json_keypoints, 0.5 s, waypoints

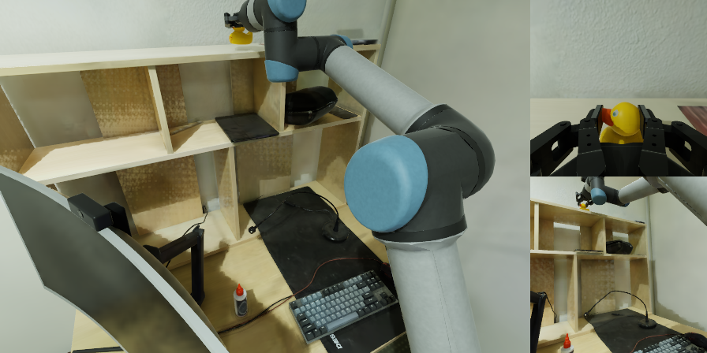R 880 86 835, 99 -3 -17, -3 -100 0, 39. Camera 76 436 857, 74 -40 -54, -48 -88 0
{"arm": {"points": [761.7, 90.2, 855.1, 880.9, 115.7, 835.2, 879.0, 57.0, 835.1]}}

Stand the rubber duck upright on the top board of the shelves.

{"arm": {"points": [767.4, 88.2, 840.7, 885.9, 94.3, 820.1, 885.3, 74.3, 820.1]}}
